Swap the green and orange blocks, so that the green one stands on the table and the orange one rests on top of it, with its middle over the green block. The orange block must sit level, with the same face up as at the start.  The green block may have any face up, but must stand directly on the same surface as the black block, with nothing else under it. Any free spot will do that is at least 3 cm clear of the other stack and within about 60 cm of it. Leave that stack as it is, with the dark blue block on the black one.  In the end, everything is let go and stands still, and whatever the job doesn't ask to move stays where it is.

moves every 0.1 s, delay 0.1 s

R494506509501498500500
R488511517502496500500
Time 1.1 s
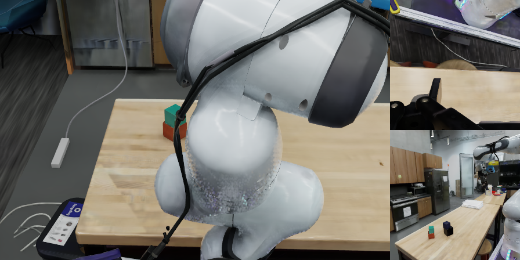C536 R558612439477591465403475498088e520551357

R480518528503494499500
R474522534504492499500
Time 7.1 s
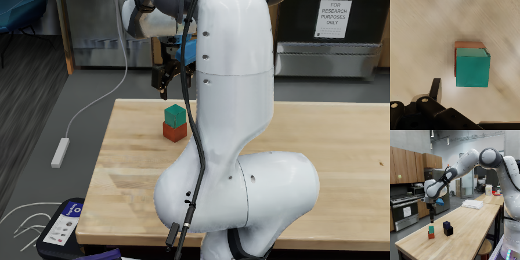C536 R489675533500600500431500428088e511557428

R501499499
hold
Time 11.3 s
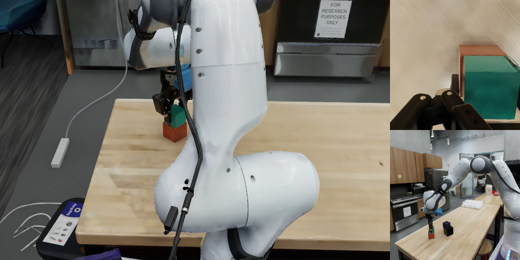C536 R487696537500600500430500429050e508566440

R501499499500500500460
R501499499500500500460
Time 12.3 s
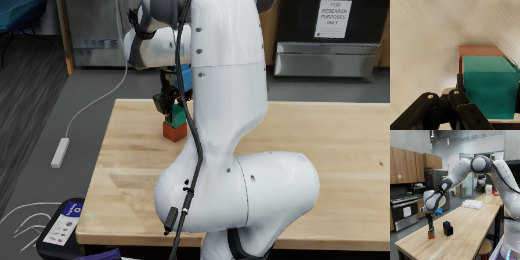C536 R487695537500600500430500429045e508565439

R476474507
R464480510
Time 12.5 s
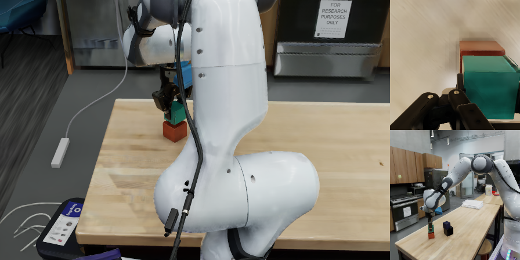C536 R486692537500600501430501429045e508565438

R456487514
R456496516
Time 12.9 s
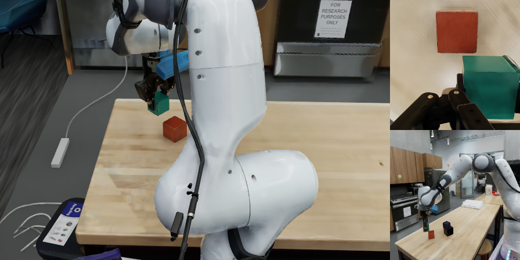C536 R474686539499600502430500428045e505565437

R479535517497500498490
R485534516
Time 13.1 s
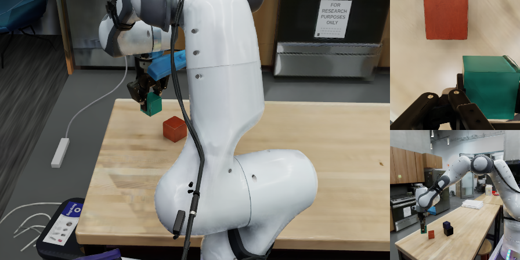C536 R469689540498600501430500428045e503567439

R491530515
R495526514
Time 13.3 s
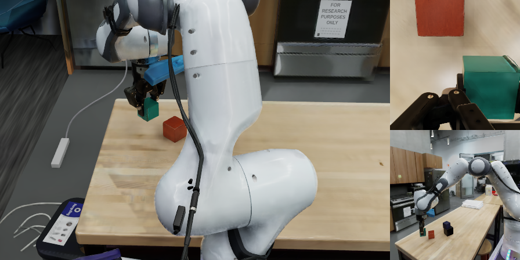C536 R467693540499600499430499428045e502570442

R497522513
R498519512
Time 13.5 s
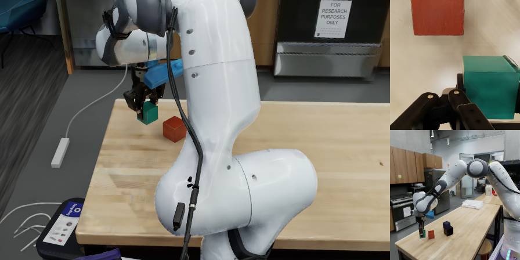C536 R467696541499600499430498429045e501572444

R498517511
R499517511
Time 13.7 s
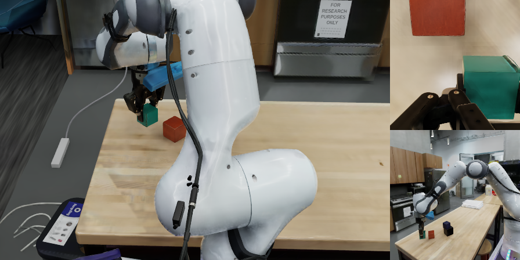C536 R467698541499600498430498429045e501573445

R499517511
R499517511
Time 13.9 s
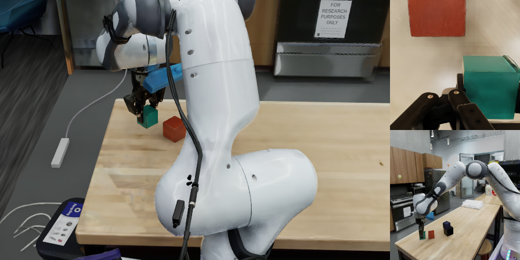C536 R467700541499600498430498429045e500573445

R499515511
R499512511
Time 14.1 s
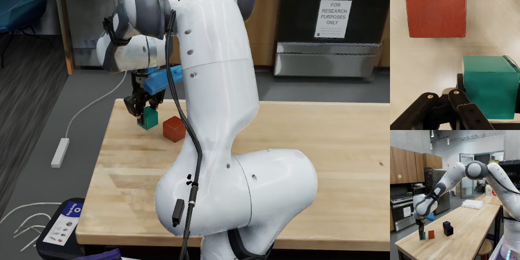C536 R467701541499600498430498429045e500574446

R499509511
R499508510
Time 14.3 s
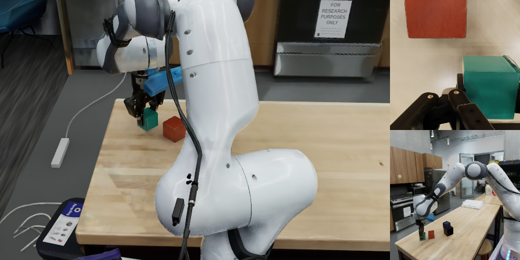C536 R466702541499600498430498429045e500574446

R499507510
R500507509
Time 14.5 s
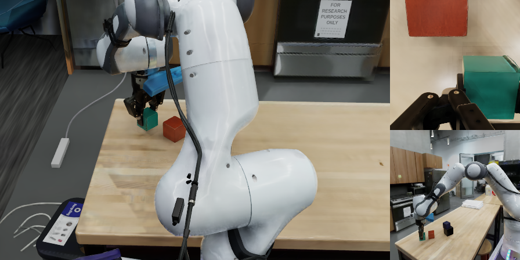C536 R466702542499600499430498429045e500575447

R500506507
R501504504
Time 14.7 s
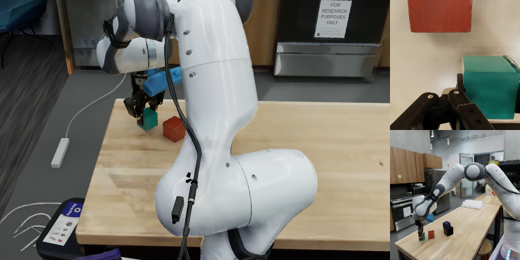C536 R466703543499600499430499429045e500576448

hold
hold
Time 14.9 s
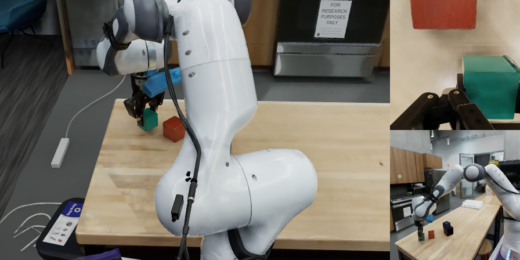C536 R466704544500600499430499429045e499577448

R501497498
R501497498
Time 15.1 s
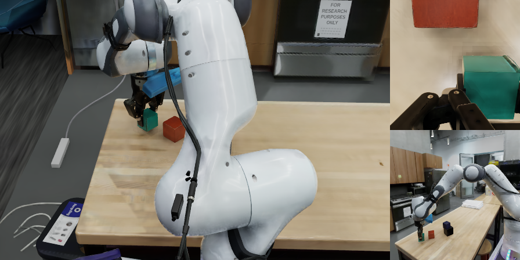C536 R466704544500600499430500428045e499577449

R501498497
R501498497
R501498497
R501498497
R501498497
R501498497
R501502497
R501505497
R501508497
R501511497
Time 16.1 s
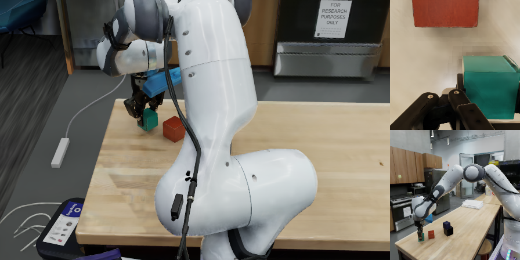C536 R466704544500600499430500428045e499577449

R500511498
R500513500
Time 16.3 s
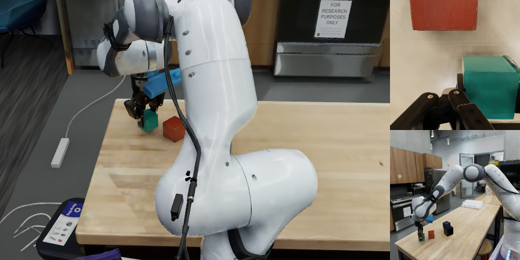C536 R466705544500600499430499428045e499577449

R500514501
R499513502
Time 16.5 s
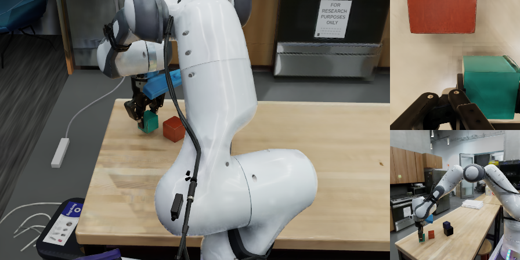C536 R466706543500600498430499428045e499578449

R499511503
R499509504
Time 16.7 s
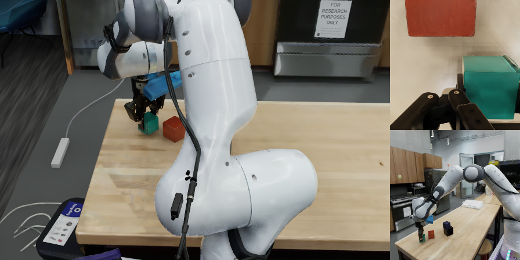C536 R467707543501600498430499428045e499578449

R498507505
R498507505
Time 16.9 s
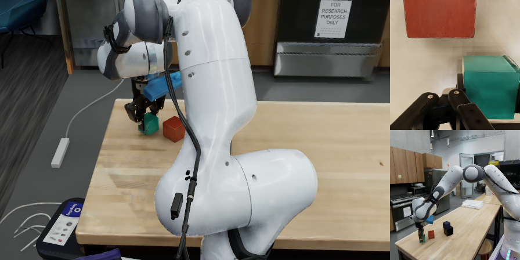C536 R467707543501600498430499428045e499578449

R499506504
R499505503
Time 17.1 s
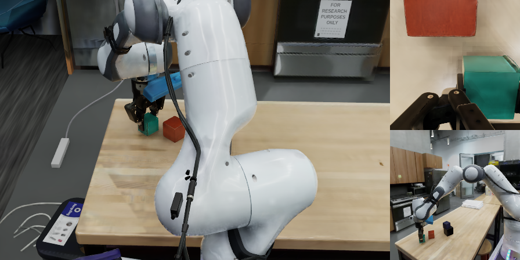C536 R466708543500600498430499428045e499578449

R499503502
hold
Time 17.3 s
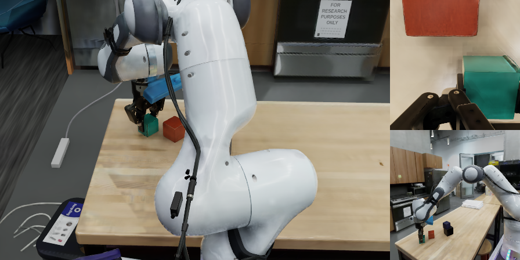C536 R466709543500600499430499428045e499579450

hold
hold
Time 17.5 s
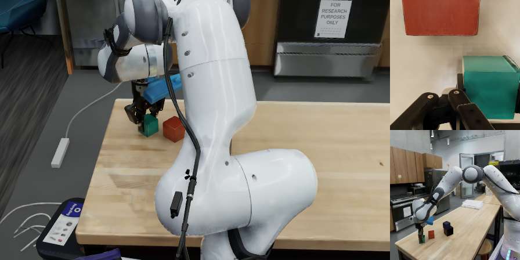C536 R466709543500600499430499428045e499579450

R500499501500500500540
R500499501500500500540
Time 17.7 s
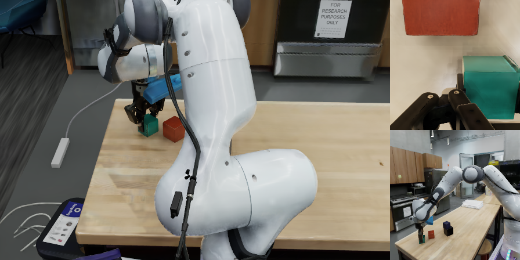C536 R466709543500600499430499428045e499579450

R500498501500500500540
R500498501500500500536
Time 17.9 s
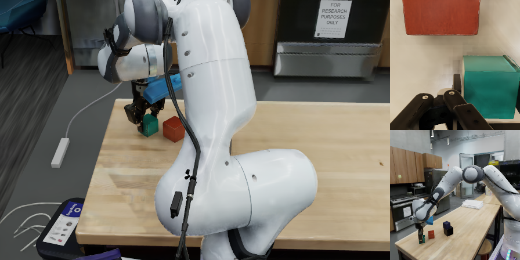C536 R466709544500600499430499428057e499579450

R500489500500500500526
R500481499500500500517
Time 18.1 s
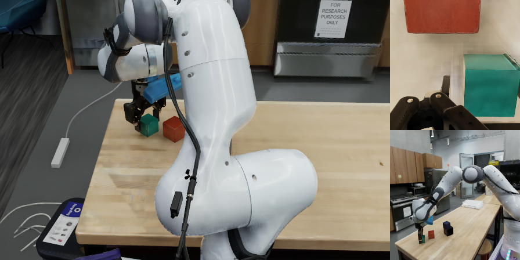C536 R466708544500600499430500428076e499579450

R508464496500500500508
R515449491
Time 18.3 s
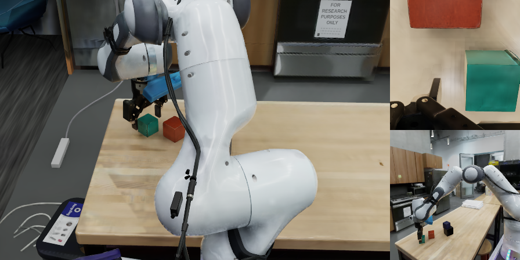C536 R466707545500600500430500428088e499578449

R529451484
R539460477
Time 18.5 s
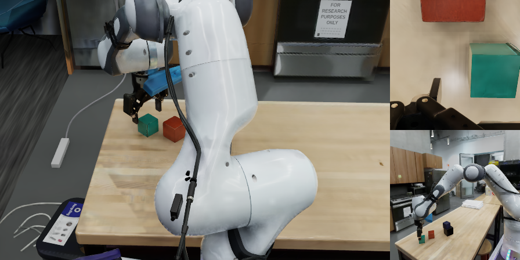C536 R467701546499600502429501429088e500576448

R542474472497499499500
R538484470497498499500
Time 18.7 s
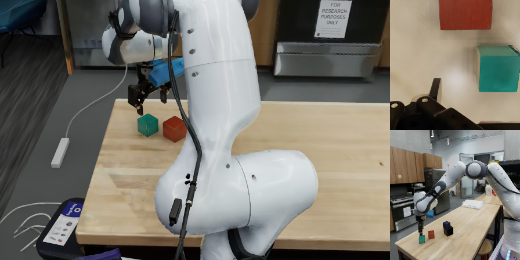C536 R472695546499600502429501430088e503572445

R532491471497497500500
R525493474497497500500
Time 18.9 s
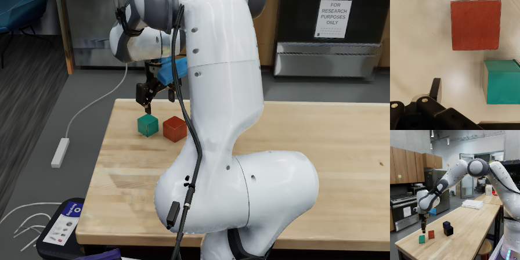C536 R478694544500600501428501430088e505570443

R520494478498497500500
R517494481499497500500
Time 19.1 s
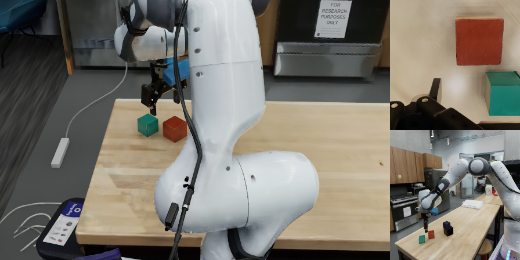C536 R481694542500600500428500430088e506568442

R514494483
R514494485
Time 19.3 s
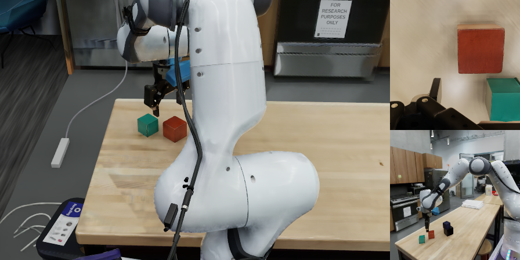C536 R483694541501600500428500430088e507568441

R514494486
R514494486
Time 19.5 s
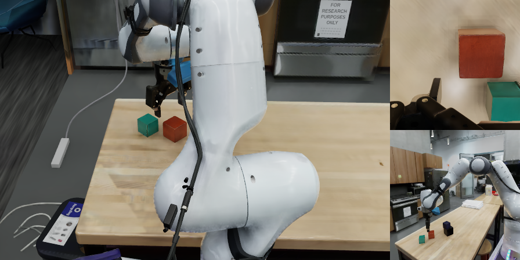C536 R484694540501600500429500430088e507567441

R513494487
R510494488
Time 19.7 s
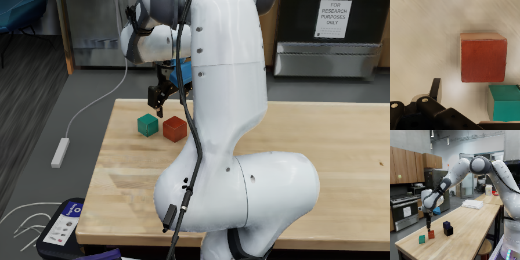C536 R485694540501600499429500430088e508567441

R507494489
R505494489
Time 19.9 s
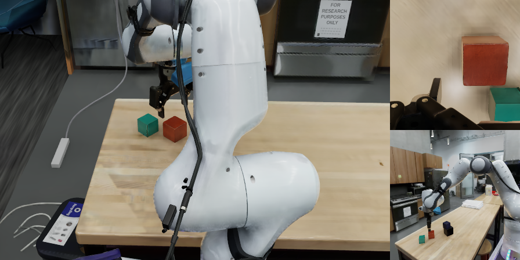C536 R486694539501600499429500430088e508566440

R505495489
R504495491
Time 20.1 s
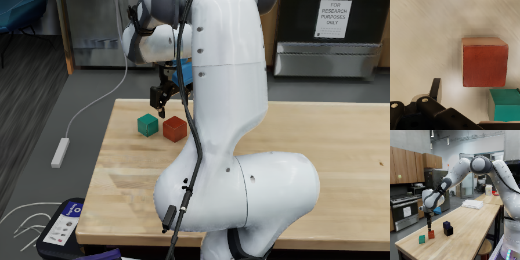C536 R487693539501600500429500429088e508566440

R502496493
R500497496
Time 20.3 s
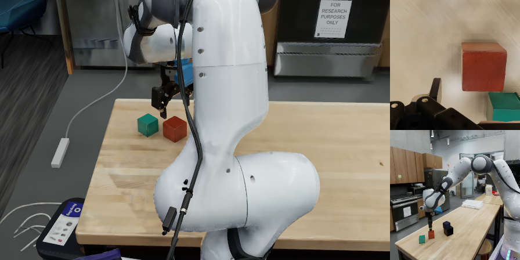C536 R488693537501600500430500429088e509565439

R498499498
R497501500
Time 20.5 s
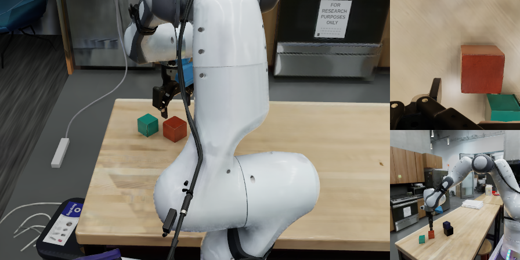C536 R488692536501600500430500428088e509564438

R497502501
R497502502
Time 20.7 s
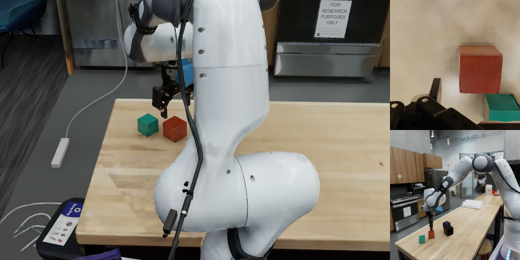C536 R488692536500600500430500428088e509564437

R498502502
R499502502
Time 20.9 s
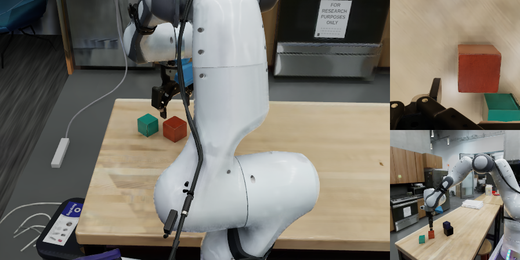C536 R488692536500600500430500428088e509564437

R500502503
R500502503
R500502503
R500502503
R500502502
R500501502
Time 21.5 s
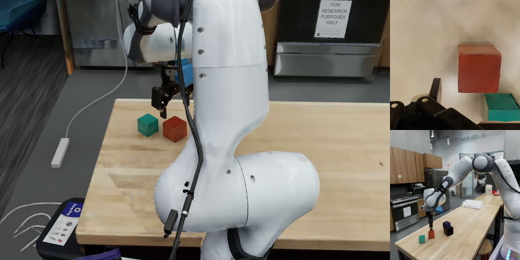C536 R488692536500600500430500428088e509564437

R499500503
R499500503
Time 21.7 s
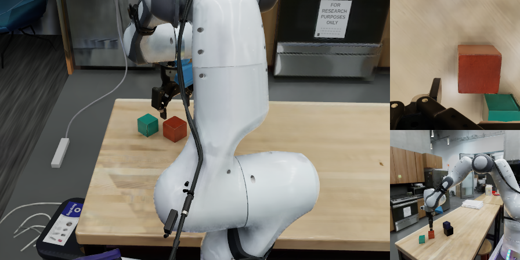C536 R488692536500600500430500428088e509564438

R500499502
hold
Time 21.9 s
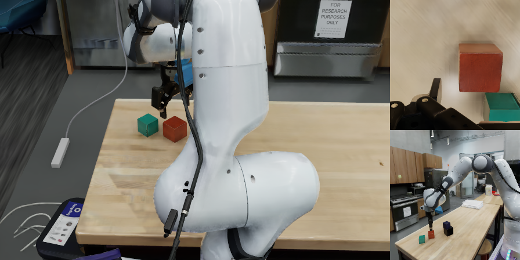C536 R488692537500600500430500428088e509564438

hold
hold
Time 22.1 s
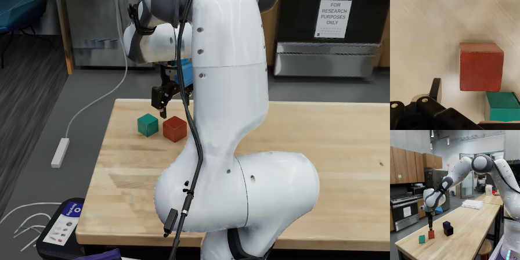C536 R488692537500600500430500428088e508564438

R500507499
R499515500
R499523500
R498526501
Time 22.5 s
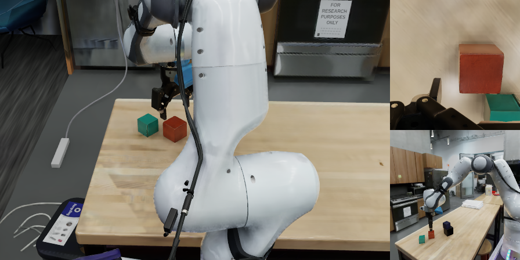C536 R488694537500600499430500428088e508565439

R498526502
R498522503
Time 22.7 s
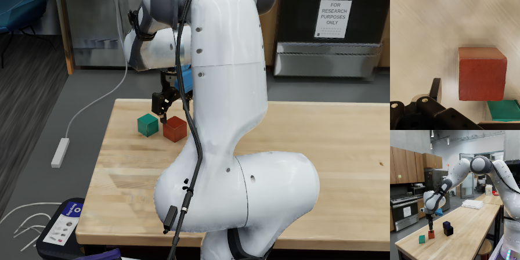C536 R488698536500600499430500428088e508567441

R498515503
R498511503
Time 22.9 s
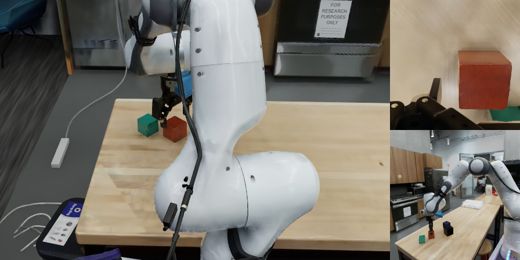C536 R488701536500600499430499428088e508568442

R498509503
R499508502
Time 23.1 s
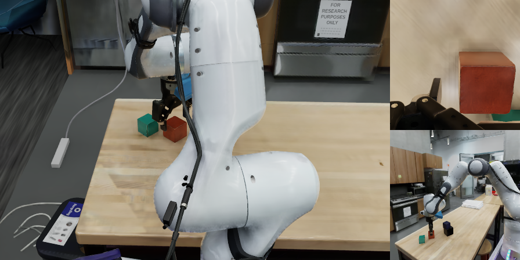C536 R487703537500600499430499428088e507569443

R499509502
R499510501
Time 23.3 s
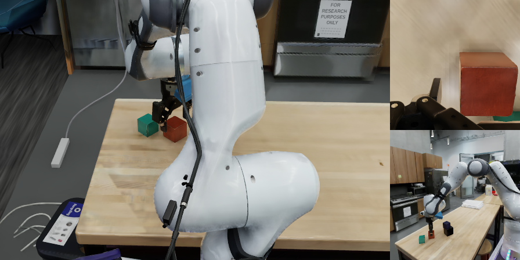C536 R487704537500600499430499428088e507570444

R499508501
R499505501
